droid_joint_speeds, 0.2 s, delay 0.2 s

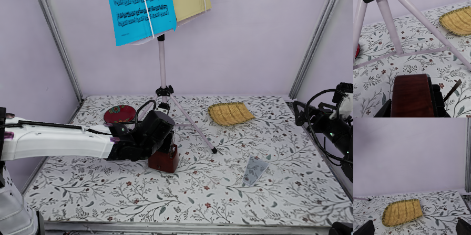R joints -5 50 25 26 -15 12, 335 -379 272, 98 18 1, 18 -96 -19, 91. L joints -58 96 64 -11 -38 -24, 318 78 163, 83 -17 -53, -26 -96 -9, 46. Camera -177 10 653, 76 3 -65, 3 -100 -1

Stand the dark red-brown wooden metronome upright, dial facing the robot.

[0.00, 0.00, 0.00, 0.00, 0.00, 0.00, 0.00, 0.16, -0.17, -0.23, 0.20, 0.74, 0.44, 0.54]
